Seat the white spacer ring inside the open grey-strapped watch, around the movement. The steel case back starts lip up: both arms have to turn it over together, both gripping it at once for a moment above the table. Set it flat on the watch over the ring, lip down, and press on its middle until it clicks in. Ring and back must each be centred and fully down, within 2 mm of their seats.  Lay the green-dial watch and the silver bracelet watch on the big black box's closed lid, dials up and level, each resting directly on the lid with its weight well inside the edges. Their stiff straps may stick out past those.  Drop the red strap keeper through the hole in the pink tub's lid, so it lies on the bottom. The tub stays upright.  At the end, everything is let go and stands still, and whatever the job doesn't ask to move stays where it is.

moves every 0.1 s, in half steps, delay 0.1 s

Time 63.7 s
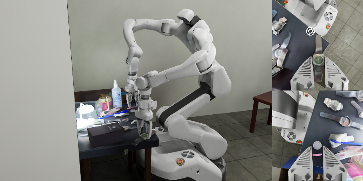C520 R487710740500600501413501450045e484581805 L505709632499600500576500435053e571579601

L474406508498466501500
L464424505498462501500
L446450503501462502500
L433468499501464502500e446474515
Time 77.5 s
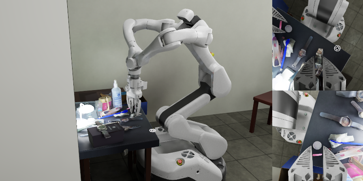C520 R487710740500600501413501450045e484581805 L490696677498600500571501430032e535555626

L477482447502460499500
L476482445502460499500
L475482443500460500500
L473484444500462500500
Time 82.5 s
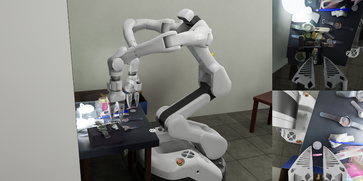C520 R487710740500600501413501450045e484581805 L465686636500600499589501545044e536557624

L566496520500486500500
L572502521499484498500
L549502513499490498500
L551506512499490498500
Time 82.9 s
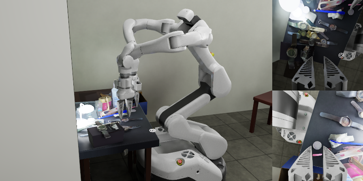C520 R487710740500600501413501450045e484581805 L476684641499600499585501553044e543556617

L561504523500488500500
L577510523499486498500
L555510512498490497500
L560514512500490496500e515500489
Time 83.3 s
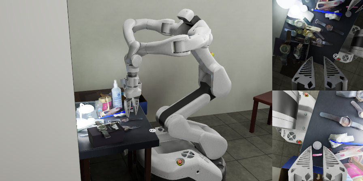C520 R487710740500600501413501450045e484581805 L486684645498600499580502560044e549560612

L565510521501488497500e517480493
L561504518498488501500
L532498512499492503500
L540516509498492501500
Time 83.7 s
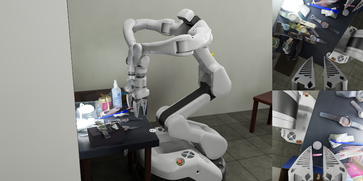C520 R487710740500600501413501450045e484581805 L498686650500600499575501567044e552559610

L554530518499490498500e509498495
L564536523501490497500e508492498
L522512515500494504500
L520524511499496503500
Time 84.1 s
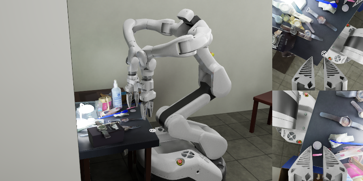C520 R487710740500600501413501450045e484581805 L509692653501600499570500571044e553560609

L530542513500496500500
L534546515502496499500e493504504
L529538514e490496506
L504516511499498503500
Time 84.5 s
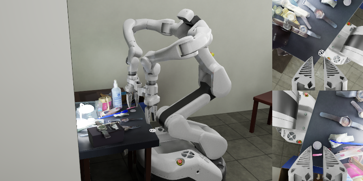C520 R487710740500600501413501450045e484581805 L515700655501600499568500574044e553562609

L507516508
L514518508
L516518507502498499500
L510516506
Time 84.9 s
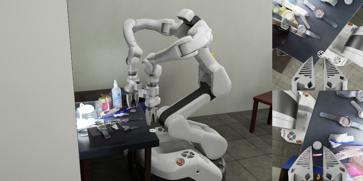C520 R487710740500600501413501450045e484581805 L516703656500600498567501574044e552562610

L508514502e493494504
L508512502e492492507
L498506504
L502508503
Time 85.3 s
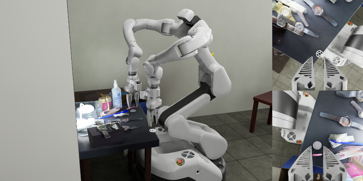C520 R487710740500600501413501450045e484581805 L518705657500600499566501575044e551563610

L505508504
L505506501
L505504501
L503502501
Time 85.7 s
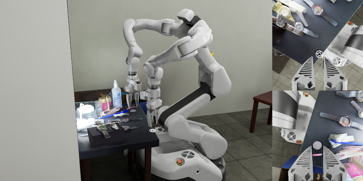C520 R487710740500600501413501450045e484581805 L518706657500600499566501575044e551563610

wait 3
L501514506500500500496
L500524512
L499528510
L498528508
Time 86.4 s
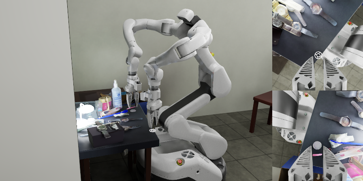C520 R487710740500600501413501450045e484581805 L519709659500600499566501575041e550565611

L499520503
L500516500
L499516498
L499514498
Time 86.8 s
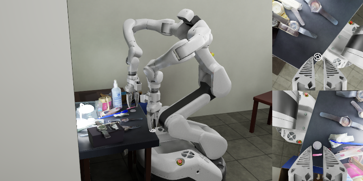C520 R487710740500600501413501450045e484581805 L519713660500600499566501575041e548568612

L499514498
L499512498
L500512500
L500510500
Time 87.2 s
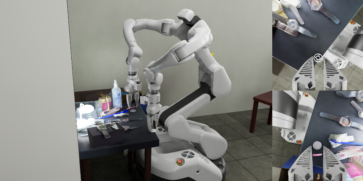C520 R487710740500600501413501450045e484581805 L519715660500600499566501575041e547569612

L500510500
L499506498
hold
hold
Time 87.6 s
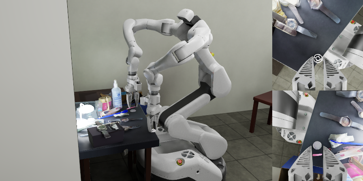C520 R487710740500600501413501450045e484581805 L519717660500600499566501575041e547570613

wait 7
L500502500
hold
hold
hold
hold
hold
L500502500500498500495
L500502500500498500495
L501500502500498500494
L501500502500500500495
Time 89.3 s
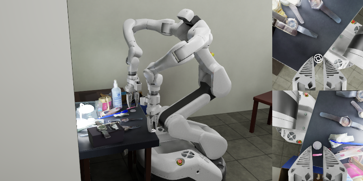C520 R487710740500600501413501450045e484581805 L518717660500600499566501575037e547570613

L500498500500500500494
L502498499500500500495
L502498499500500500495
L502500499500500500507
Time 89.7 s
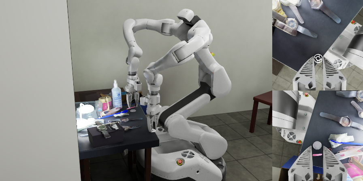C520 R487710740500600501413501450045e484581805 L518717660500600499566501575035e547570613

hold
hold
hold
L497484502
L493468504
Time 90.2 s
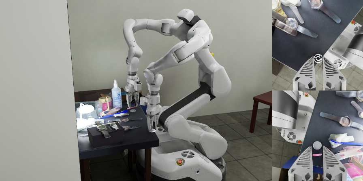C520 R487710740500600501413501450045e484581805 L518717660500600499566501575035e546570613

L481454515500504500500
L467448523
L453464531498510501500
L442484535498514501500
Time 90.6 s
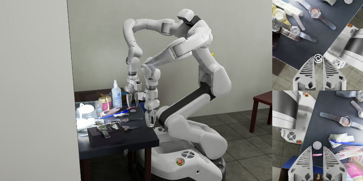C520 R487710740500600501413501450045e484581805 L514709664500600499567500574035e544565615

L452494537500512500500
L452498537500512500500
L448498541500514500500
L444498543498514501500
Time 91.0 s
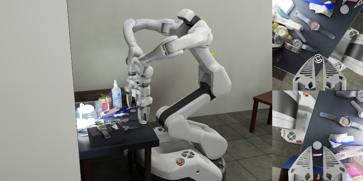C520 R487710740500600501413501450045e484581805 L503707671500600500573501568035e535564623

L466500526497508499500
L466500529499508498500
L452498537500512500500
L442498544500514500500e462490567
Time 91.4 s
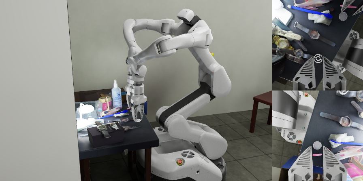C520 R487710740500600501413501450045e484581805 L493707678499600499578501563035e529565632

L466498529499510498500e473484554
L459498528498508501500
L455502530499506503500
L461504532501506502500
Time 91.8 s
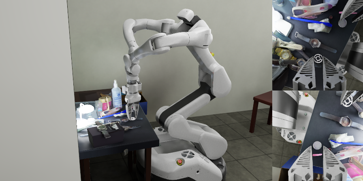C520 R487710740500600501413501450045e484581805 L485708685500600499582501557035e523564643

L470504528500506500500
L473504525e486496545
L484502516e491490533
L485498513500502500500
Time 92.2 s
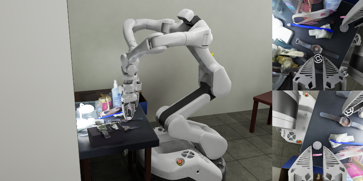C520 R487710740500600501413501450045e484581805 L479709689500600498584501555035e520564651

L486498512
L485500511
L489502509
L491504508500502500500
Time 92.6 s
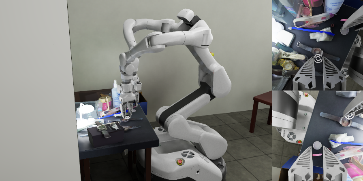C520 R487710740500600501413501450045e484581805 L476709691500600499584501554035e519564655

L492504507
L492504507
L492502507
L496500505
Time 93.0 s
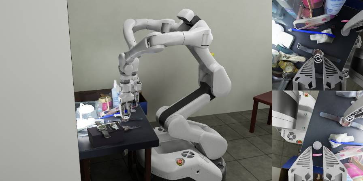C520 R487710740500600501413501450045e484581805 L474710693500600499584501554035e519565657

Le499492507
Le499492507
L496496505
hold
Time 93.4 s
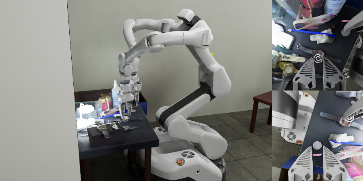C520 R487710740500600501413501450045e484581805 L474710693500600498585501553035e518565659

hold
hold
L497504506
L494508510
L494510510
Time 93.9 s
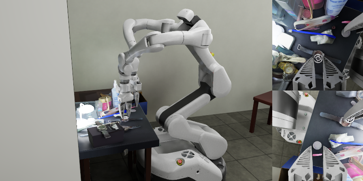C520 R487710740500600501413501450045e484581805 L473710694500600499584501554035e518565660

L497508506
L498508504
L498512504
L498514504
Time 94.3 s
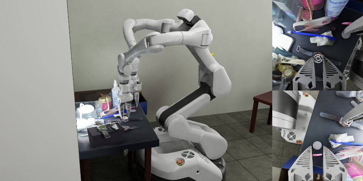C520 R487710740500600501413501450045e484581805 L473712695500600499584501554035e518566662

L498512504
L498508501
L500506500
L499504498
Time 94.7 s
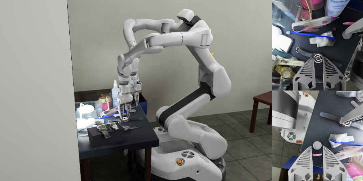C520 R487710740500600501413501450045e484581805 L473713696500600499584501554035e518567663

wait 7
L500502500
hold
hold
hold
hold
L500500500500502500514
L500500500500502500507
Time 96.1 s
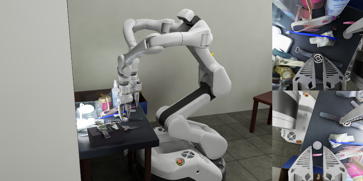C520 R487710740500600501413501450045e484581805 L472714696500600499585501553038e518568663

hold
hold
hold
hold
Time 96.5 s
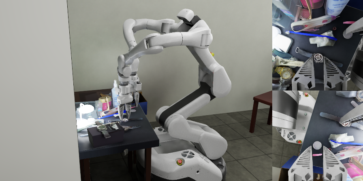C520 R487710740500600501413501450045e484581805 L472714696500600499585501553043e518568663

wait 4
R500510500
R499520498
R501520497
R503518498
R501516497
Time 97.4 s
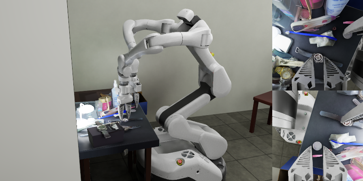C520 R487713740500600501413501450045e484583804 L472714696500600499585501553043e518568663

R501516497
R502516499
R502514499
R502512499
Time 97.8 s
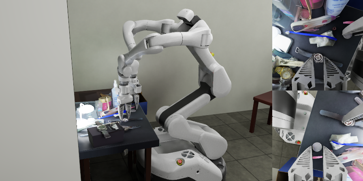C520 R487715740500600501413501450045e484584804 L472714696500600499585501553043e518568663

R502512499
R502508499
R502504499
hold
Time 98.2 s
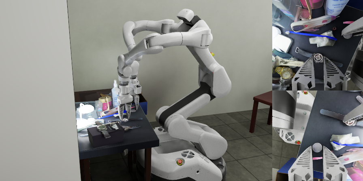C520 R487717740500600501413501450045e484585803 L472714696500600499585501553043e518568663

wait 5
R500502500498500501495
R500502500498500501495
R503500501499502498494
R501500502499500498494
R501500502500500500494
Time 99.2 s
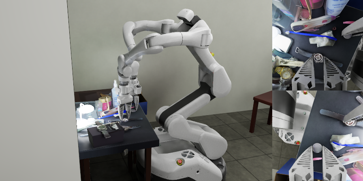C520 R487717739500600500413500450040e484585804 L472714696500600499585501553043e518568663

R499500503500500500494
R498498501500502500495
R498498501500502500495
R499500503500500500507
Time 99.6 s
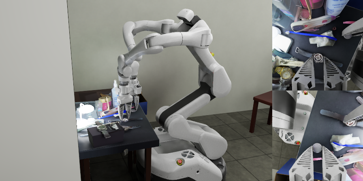C520 R487717739501600500413500450039e484585804 L472714696500600499585501553043e518568663

hold
hold
hold
R503474501497506495500 L500486500506502506511
R504448500491510489500 L500472500511506512511
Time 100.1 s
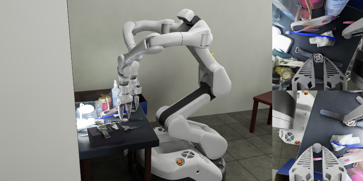C520 R487717740501600500413501450039e484584805 L473714696499600499585501552045e518567661

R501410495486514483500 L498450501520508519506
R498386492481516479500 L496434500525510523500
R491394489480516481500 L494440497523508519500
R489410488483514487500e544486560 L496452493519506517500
